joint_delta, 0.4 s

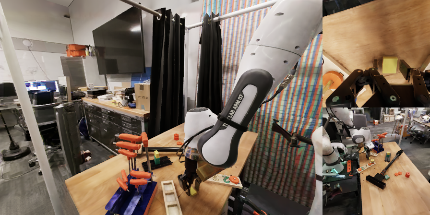R joints 17 -3 -7 -163 -1 161 25, 361 63 16, 0 0 -100, 26 97 0, 41. Camera 140 457 474, 68 -69 -24, -71 -70 -2

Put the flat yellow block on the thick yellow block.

R502504499505501499499501
